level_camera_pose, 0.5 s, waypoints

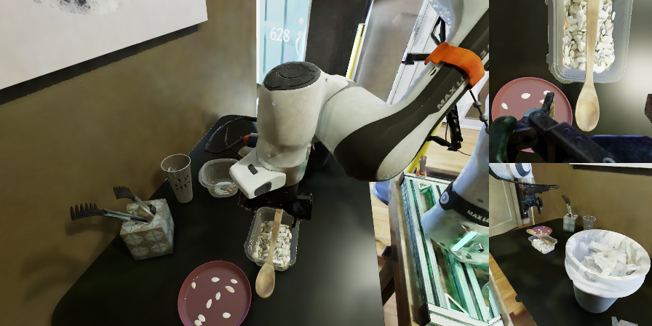R 51 438 348, -2 99 13, 97 5 -25, 89. Camera 655, -2 61 79, 100 3 0
R513609337498599513597505475089

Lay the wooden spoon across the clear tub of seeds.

done
